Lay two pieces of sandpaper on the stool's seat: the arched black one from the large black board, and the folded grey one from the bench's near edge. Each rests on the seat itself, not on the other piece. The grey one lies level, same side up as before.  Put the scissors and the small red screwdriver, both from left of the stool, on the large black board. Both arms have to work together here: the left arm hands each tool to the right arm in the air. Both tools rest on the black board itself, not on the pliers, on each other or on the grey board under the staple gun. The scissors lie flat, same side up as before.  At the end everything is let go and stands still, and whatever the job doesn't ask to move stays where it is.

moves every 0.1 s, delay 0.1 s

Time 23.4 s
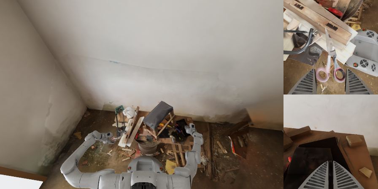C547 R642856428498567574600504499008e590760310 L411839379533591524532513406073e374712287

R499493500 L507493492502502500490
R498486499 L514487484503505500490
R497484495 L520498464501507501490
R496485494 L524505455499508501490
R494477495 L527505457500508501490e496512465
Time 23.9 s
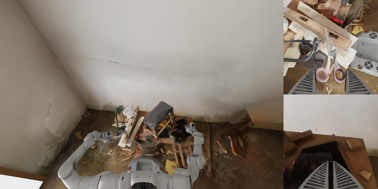C547 R641850428498566575600505498008e593764302 L415829380534589530528521406073e373711281

R492469495 L529505459500508501490e495523463
R495477495 L520512464497504499490
R495478495 L516504482499502499490
R495470497 L515497491502503500490e500518484
R494464497 L518496490502504500490e500521482
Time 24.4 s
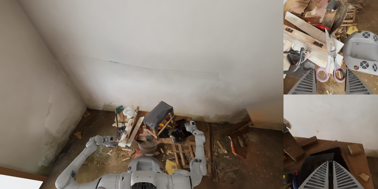C547 R638837426498567574600505498008e597766293 L426829367536589528518523404072e372716270

R496478497 L513496496
R496478498500499499493 L512495498502502500490
R496470498499498499493 L515495497503503500490
R497462499500497499493 L519496494503504500490e502514490
R498475500 L511498496e502515492
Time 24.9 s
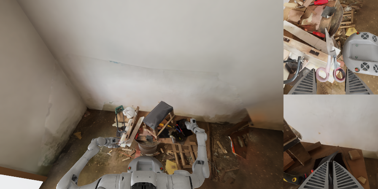C547 R635825425497567574600504500008e600765290 L433827365538588530514526405072e372721265

R498474501500498499493 L514497497501501499490
R496468500499497499493 L517497498502502500490
R497458502500496499493 L520497497502503501490
R499471502 L512498498
R499471502 L511498500502502500490e502509498
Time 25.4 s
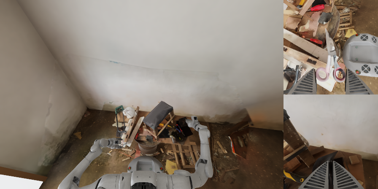C547 R634809425495568573600503505008e606760291 L441825362539587530509529405072e372725263

R497465502500497500493 L515498500503503500490e502511499
R497458503501496499493 L521496498502504500490
R499472502 L513497499
R497473501500498499493 L512497502502502501490
R497465501500497500493 L516498501502502500490e502509502
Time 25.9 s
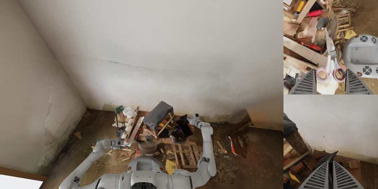C547 R633796425493569572600502508008e610754293 L448824361540586531505532405072e373728264

R497457503500496499493 L519497501503503500490e502511503
R499473502 L513497502
R499471502501498499493 L513498502
R495467501500497500493 L516498502502502501490
R496459502500497499493e513471506 L519496503503503501490
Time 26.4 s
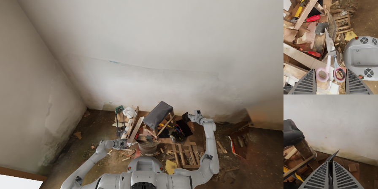C547 R632782425490569571599502513008e614746297 L456824360541585532502534406072e373730266

R499471502e511478502 L511496504502502500490e502509503
R502470502501499498493 L511497505502502500490e503511503
R493468502500497499493 L518498502502502500490
R489459503500496499493 L521497503503502500490
R495471503 L511496505
